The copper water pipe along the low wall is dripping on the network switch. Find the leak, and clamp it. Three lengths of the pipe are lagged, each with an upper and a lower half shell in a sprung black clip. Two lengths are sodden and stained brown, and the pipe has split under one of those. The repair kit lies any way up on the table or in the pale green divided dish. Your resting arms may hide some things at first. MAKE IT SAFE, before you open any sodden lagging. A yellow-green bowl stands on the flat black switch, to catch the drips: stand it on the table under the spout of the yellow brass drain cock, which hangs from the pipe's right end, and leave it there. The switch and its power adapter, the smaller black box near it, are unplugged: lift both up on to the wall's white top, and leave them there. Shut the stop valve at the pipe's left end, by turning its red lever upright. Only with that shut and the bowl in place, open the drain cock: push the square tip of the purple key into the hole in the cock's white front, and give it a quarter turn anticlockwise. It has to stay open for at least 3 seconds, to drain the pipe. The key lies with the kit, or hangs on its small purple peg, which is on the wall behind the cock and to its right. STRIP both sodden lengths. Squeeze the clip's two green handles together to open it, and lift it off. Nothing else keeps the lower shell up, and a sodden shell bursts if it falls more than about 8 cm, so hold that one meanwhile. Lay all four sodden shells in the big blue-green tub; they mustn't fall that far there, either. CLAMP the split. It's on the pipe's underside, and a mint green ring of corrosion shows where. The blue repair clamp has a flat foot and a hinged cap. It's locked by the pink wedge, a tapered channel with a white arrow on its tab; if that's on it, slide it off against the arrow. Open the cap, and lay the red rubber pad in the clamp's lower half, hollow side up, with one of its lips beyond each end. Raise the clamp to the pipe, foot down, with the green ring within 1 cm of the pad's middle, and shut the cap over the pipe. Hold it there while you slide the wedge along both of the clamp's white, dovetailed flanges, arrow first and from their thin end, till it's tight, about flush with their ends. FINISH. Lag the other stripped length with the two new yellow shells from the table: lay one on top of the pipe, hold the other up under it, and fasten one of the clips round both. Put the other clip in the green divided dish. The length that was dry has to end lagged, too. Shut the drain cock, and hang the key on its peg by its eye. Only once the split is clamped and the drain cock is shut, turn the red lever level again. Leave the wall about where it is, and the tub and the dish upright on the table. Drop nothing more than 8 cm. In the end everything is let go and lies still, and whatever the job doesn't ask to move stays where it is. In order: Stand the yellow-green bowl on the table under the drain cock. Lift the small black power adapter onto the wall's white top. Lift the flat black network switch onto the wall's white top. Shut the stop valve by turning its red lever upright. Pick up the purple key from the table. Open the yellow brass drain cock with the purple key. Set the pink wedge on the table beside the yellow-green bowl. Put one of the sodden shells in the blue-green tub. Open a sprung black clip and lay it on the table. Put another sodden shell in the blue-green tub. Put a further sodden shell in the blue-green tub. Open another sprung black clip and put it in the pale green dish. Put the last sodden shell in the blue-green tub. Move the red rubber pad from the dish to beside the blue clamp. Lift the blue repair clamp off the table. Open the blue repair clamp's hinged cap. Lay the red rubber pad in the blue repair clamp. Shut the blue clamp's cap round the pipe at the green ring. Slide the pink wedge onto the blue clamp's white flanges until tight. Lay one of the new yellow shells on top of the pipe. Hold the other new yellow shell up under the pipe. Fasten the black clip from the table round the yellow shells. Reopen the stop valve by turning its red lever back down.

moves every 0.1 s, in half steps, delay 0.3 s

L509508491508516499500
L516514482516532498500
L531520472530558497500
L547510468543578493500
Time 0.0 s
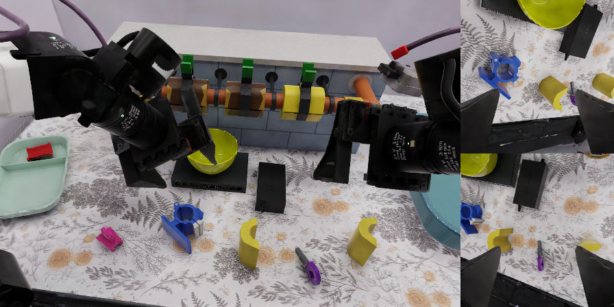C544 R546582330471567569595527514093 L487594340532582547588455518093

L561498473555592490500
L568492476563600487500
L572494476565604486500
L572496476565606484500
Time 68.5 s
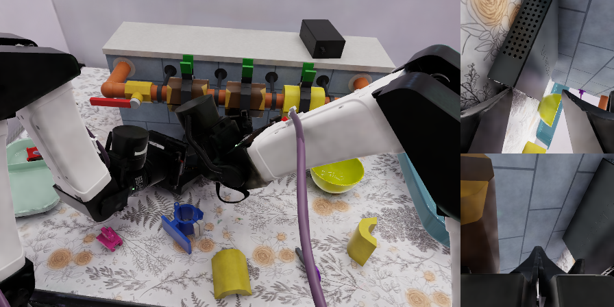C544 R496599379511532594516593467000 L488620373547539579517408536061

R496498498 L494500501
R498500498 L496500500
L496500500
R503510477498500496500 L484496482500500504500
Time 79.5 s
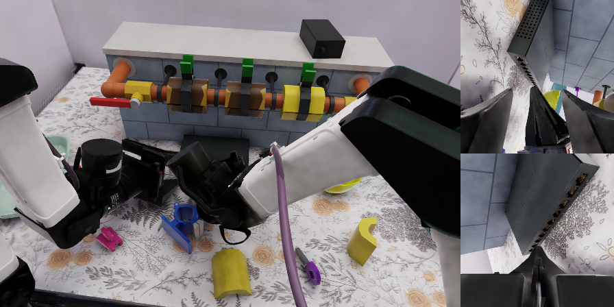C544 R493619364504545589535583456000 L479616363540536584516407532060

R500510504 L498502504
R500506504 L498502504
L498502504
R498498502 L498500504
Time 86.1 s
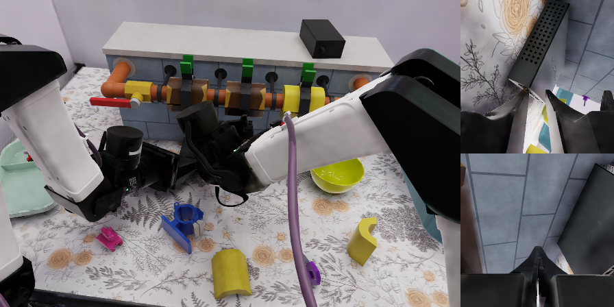C544 R497602379514532594518592466000 L484622372542545579518411541020

R493502491 L498484504502500502487
R484504482498494496500 L498484504502500502487
R484504482498494496500 L500486504
R484504482498494496500 L502486504
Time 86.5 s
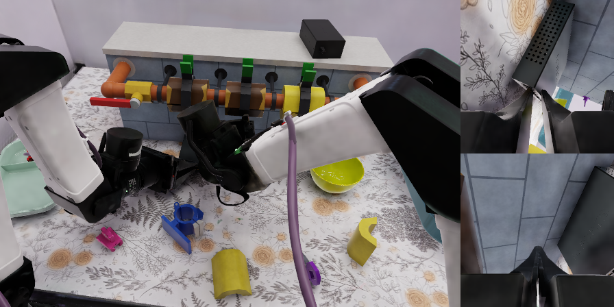C544 R498602381515531594517593467000 L483623371542545578518411542013

R484506480496494496500 L502486504
R486506482496496496500 L502486504
R488506483496496496500 L502486504
R493506489 L503488506
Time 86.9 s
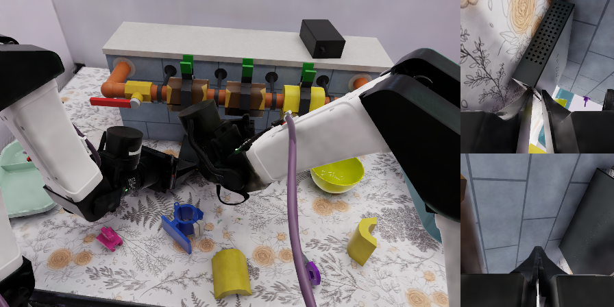C544 R498601381515531594517593467000 L483623371542546578518411543013

R500502496 L503488506
L503490506
L503490506
R500494502 L503490506
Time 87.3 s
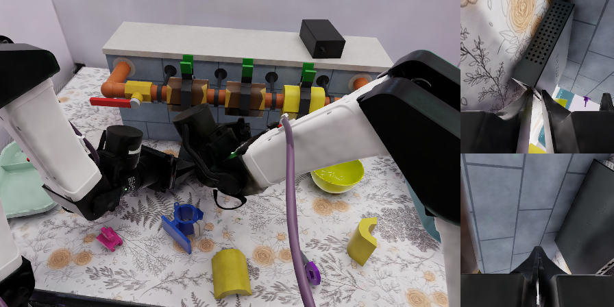C544 R496602378514532594519592466000 L483623371542547578518412543013

R500492502 L503490506
R500492502 L502490504
R500492502 L502490504
R500504480 L498490486500498498490
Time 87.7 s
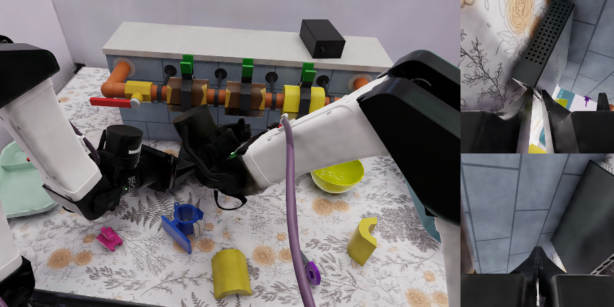C544 R496603378514533593520591465000 L483623371542547578519412542013

R501514456504500502500 L495488470498498500490
R497532438497492506514 L492478467504498498490
R496550428491486511509 L490476463506498497490
R501548441484480522508 L486490465508496497490
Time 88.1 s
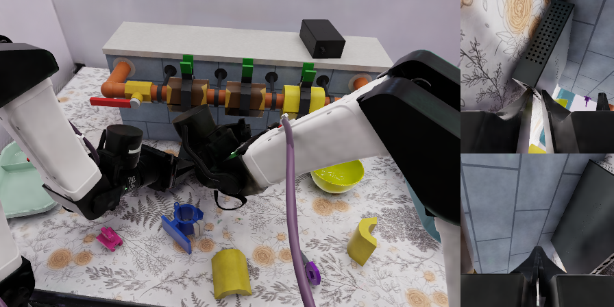C544 R496603378514533594519592465000 L483622371541546578519411542012

R503542455479474531500 L482496468510496497490
R497542460478470535500 L483494474514496496490
R492542463478468535500 L481488478516494496490
R487548475483474528500 L491482491513496494540
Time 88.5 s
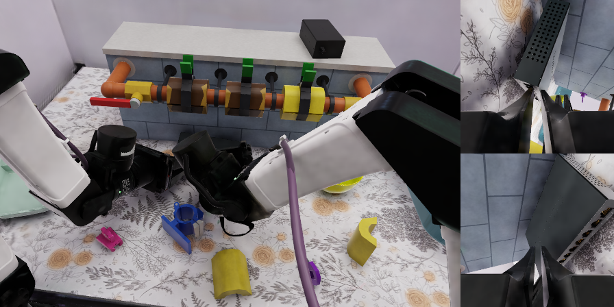C544 R496612368508538592520590461009 L481618367540544581519410539011

R484556484486480520500 L500478502513498492540
R484556488491486511500 L505480506509500493540
R491562491493490507500 L502502496500500498514
R499552492494494503500 L499518492494500501510
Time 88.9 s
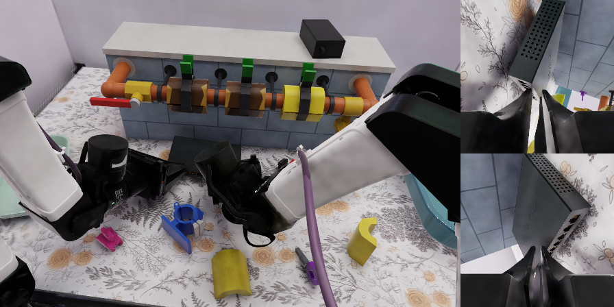C544 R496617364493547588512588454008 L479617365539538584518408534031

R503544490494494501500 L497524490492500503505
R509542487494494497500 L497524488492500503500
R511544487491494495500 L497526488490500503500
R512544484491494493500 L497528488490500503500
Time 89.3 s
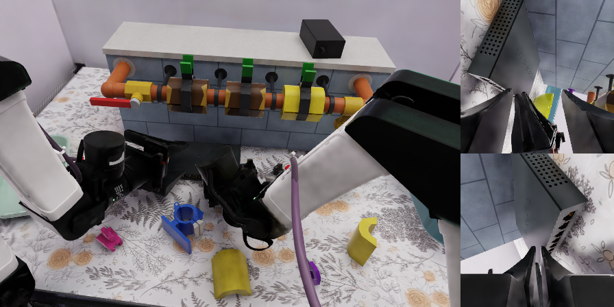C544 R493620365488546588508589455008 L480612367540532586515405528060

R512544484491494493500 L497528488490500503500
R512542484491494493500 L497528488490500503500
R512542484491496491500 L497524488492500503500
R512540484491496489500 L497516490494500503500
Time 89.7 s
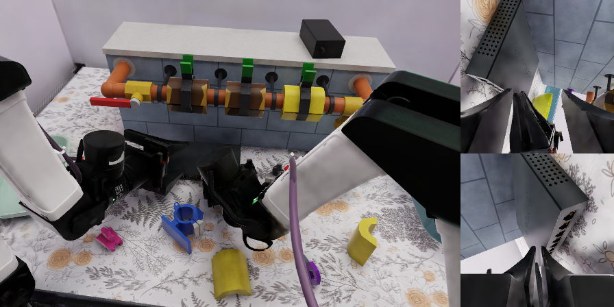C544 R493620365486545588507589455008 L480612367540531586514405528060

R513540486490498487500 L497512492
R513538486490498487500 L498506496
R513536488490498487500 L498506498
R513536488490498487500 L498504498
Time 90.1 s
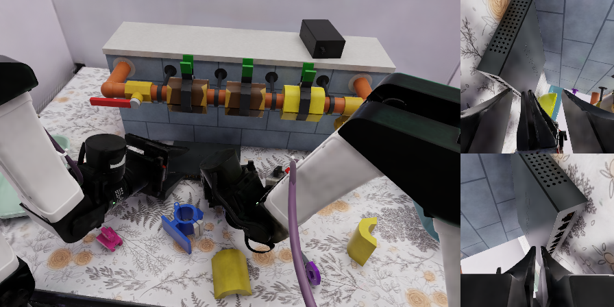C544 R493620365484544589505590456007 L480615366539534585516406530060

R513536488490498487500
R513536488490498487500
R513536488490498487500
R513534488490498487500
R513534488490498487500
R513534488490498487500
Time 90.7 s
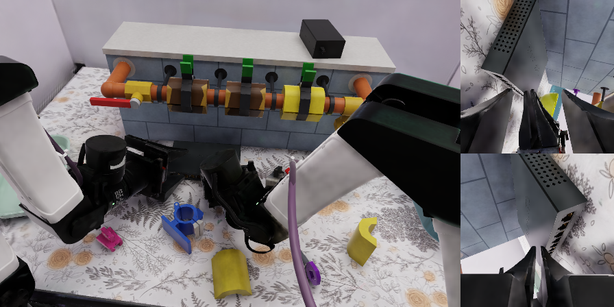C544 R493620365484544589504590456007 L479615365539535585516406531060

R513536488490498487500
R513536486490498487500
R511524477490498485524
R510512467492498485524
R503502475488494485519
R498504484484488482500
R494508487482486480500
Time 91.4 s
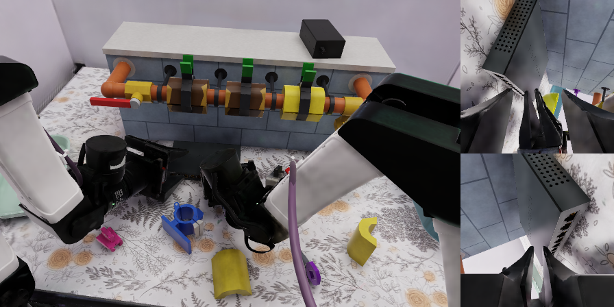C544 R493619365484542589503591458020 L479616365539535585516407532061

R495508489482484480500
R494528485482484482500
R498548482484486484500
R503554477486488483500
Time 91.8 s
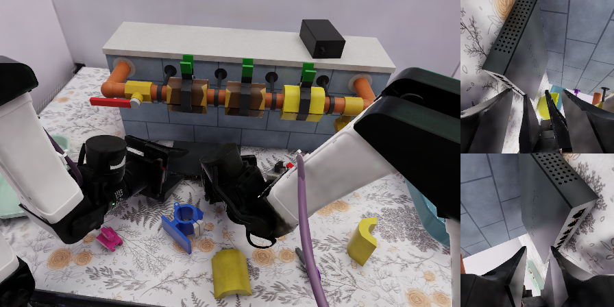C544 R493618365484546588507589455029 L479616365539535585516407532061

R509562471484490482500
R511560471484490480500
R513560470484490480500
R513560470484490480500
